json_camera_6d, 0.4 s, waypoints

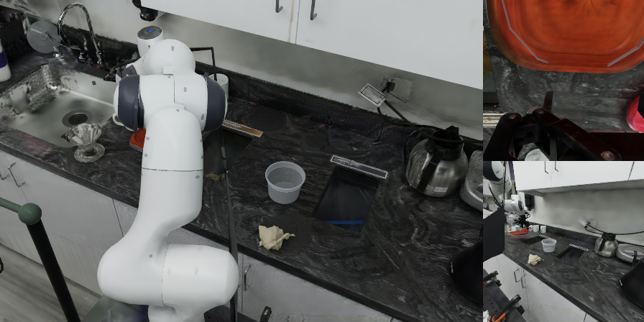R -243 -169 1507, 2 54 84, -92 -32 23, 88. Camera 986, 0 -73 -68
{"arm": {"position": [-0.243, -0.169, 1.507], "rotation": [-0.392, 0.775, -0.495, -0.920, -0.319, 0.228], "gripper": 0.088}}

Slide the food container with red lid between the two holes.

{"arm": {"position": [-0.242, -0.145, 1.532], "rotation": [-0.374, 0.784, -0.496, -0.927, -0.310, 0.210], "gripper": 0.088}}
